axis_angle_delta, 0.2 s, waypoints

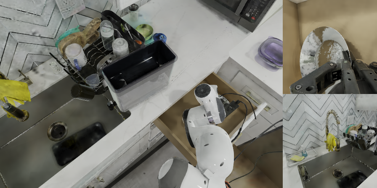R 721 -371 95, 14 -47 -87, -64 63 -44, 4. Camera 253 -13 1118, 44 7 -89, 16 -99 0

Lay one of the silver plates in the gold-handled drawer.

position: 0.3 -0.6 -0.9; rotation: -0.40 -0.72 -0.57 1.9; gripper: 0.0
